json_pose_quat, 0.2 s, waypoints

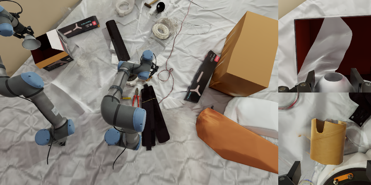R 541 -505 144, 6 0 -100, -78 62 -5, 88. L 779 439 312, 9 3 -100, 44 -90 1, 51. Camera -15 -449 1318, 30 0 -95, -1 -100 0
{"right": {"position": [0.541, -0.505, 0.144], "rotation": [0.030, -0.435, 0.900, -0.012], "gripper": 0.088}, "left": {"position": [0.779, 0.439, 0.312], "rotation": [0.005, -0.973, -0.225, -0.048], "gripper": 0.051}}

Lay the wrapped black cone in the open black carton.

{"right": {"position": [0.538, -0.510, 0.141], "rotation": [0.021, -0.424, 0.905, -0.008]}, "left": {"rotation": [0.004, -0.973, -0.225, -0.047], "gripper": 0.032}}
